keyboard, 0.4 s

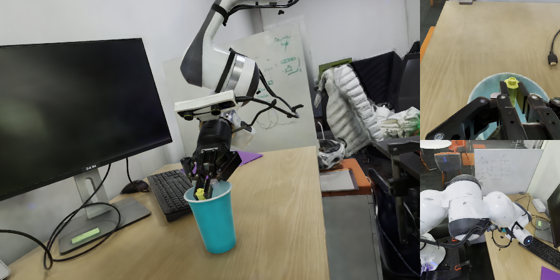R -53 173 457, -30 54 -78, -93 0 36, 16. Camera 294, -4 17 99, 97 22 0

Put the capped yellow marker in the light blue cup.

> s1 x16
